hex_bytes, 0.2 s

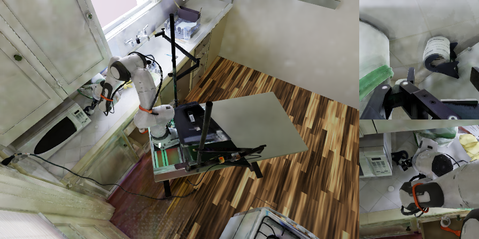R -710 1183 874, -60 80 9, -14 0 -99, 78. Camera 1294, 0 85 53, 100 0 0

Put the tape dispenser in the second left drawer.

80780E80380380A7FC1D1
